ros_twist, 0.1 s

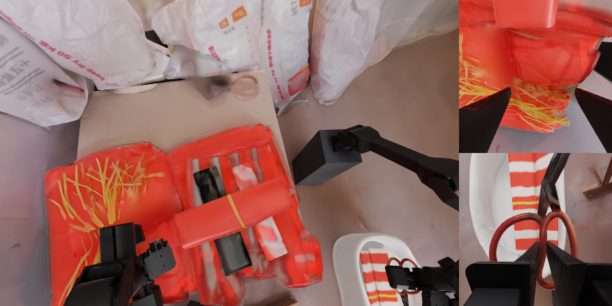R -407 -182 371, -11 16 -98, 82 57 0, 7. L 257 256 588, 17 1 -99, -86 48 -14, 86. Camera 133 65 1184, 22 -27 -94, -78 -63 -1

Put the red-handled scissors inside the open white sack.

right_twist: {linear: {x: -0.101, y: 0.010, z: -0.057}, angular: {x: -0.07, y: 0.04, z: 0.14}}
right_gripper: {position: 0.000}
left_twist: {linear: {x: 0.000, y: 0.000, z: 0.000}, angular: {x: 0.00, y: 0.00, z: 0.00}}
left_gripper: {position: 0.086}
